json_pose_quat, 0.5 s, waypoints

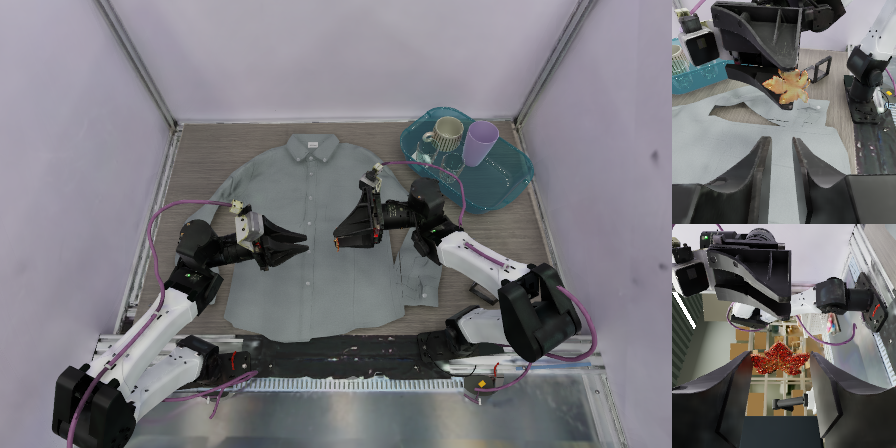R 199 -36 265, 3 100 -1, 5 -2 -100, 45. L 189 45 270, 11 -99 3, -99 -11 1, 16. Camera -158 -7 980, 47 -3 -88, -10 -99 -2
{"right": {"position": [0.199, -0.036, 0.265], "rotation": [0.702, -0.712, -0.007, -0.027], "gripper": 0.045}, "left": {"position": [0.189, 0.045, 0.270], "rotation": [0.482, 0.518, -0.464, 0.533], "gripper": 0.016}}

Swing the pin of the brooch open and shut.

{"right": {"position": [0.190, -0.107, 0.244], "rotation": [0.607, -0.792, 0.052, -0.020], "gripper": 0.020}, "left": {"position": [0.182, 0.069, 0.269], "rotation": [0.485, 0.516, -0.468, 0.529], "gripper": 0.017}}
